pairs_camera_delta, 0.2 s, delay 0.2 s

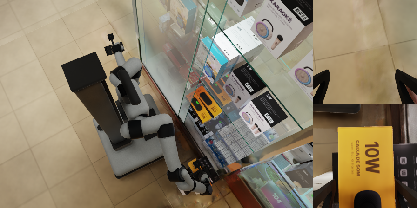R 266 441 1740, -22 -8 97, 88 -45 17, 78. L -319 -420 2013, -19 -23 95, 94 -31 11, 89. Base. Camera 1554, 0 -34 -94

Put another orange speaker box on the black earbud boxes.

R: position x=-3 y=-9 z=-19 rotation rx=+0.0 ry=-1.0 rz=-0.3 grip=+2 | L: position x=+0 y=+0 z=+0 | base forward=+0 left=+0 turn_left=+0.0
